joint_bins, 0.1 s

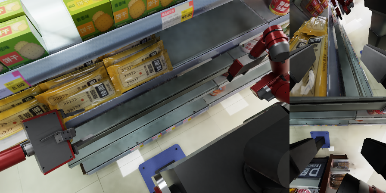R joints 140 -70 63 115 63 -141 -119, 290 -433 427, -2 1 -100, -1 -100 -1, 78. L joints -51 7 48 -119 30 -52 -79, 322 290 645, 15 -87 -47, -85 12 -50, 78. Camera 103 194 1173, 37 -20 -91, -48 -88 0

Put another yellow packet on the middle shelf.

128 128 128 128 128 128 128 254 140 145 117 140 114 137 130 254
